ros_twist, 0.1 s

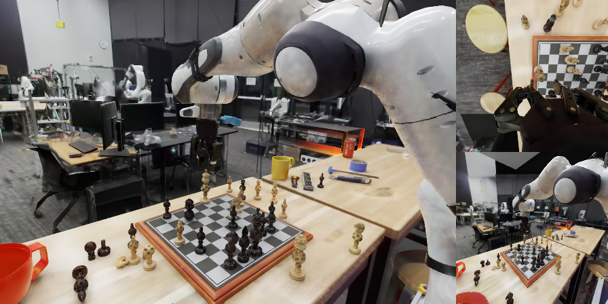R 676 -21 156, 1 0 -100, -100 0 -1, 51. Camera 28 472 418, 72 -65 -25, -66 -75 5

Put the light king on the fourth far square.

twist: {linear: {x: 0.001, y: 0.003, z: -0.045}, angular: {x: 0.00, y: 0.00, z: 0.00}}
gripper: {position: 0.051}
